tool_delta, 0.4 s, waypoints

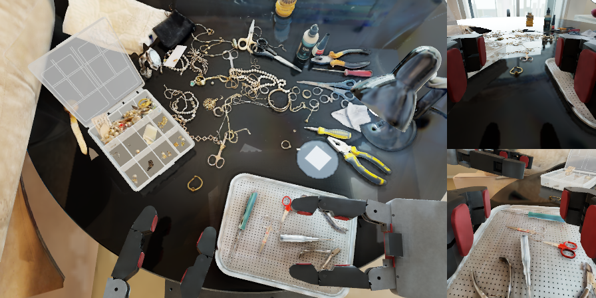R 170 655 16, -97 21 10, 10 1 99, 106. L -70 650 39, 32 17 93, 94 5 -33, 106. Camera 753, 3 95 30, 100 -3 0

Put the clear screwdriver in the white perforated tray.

R489536362507487499500 L500500500500500500499
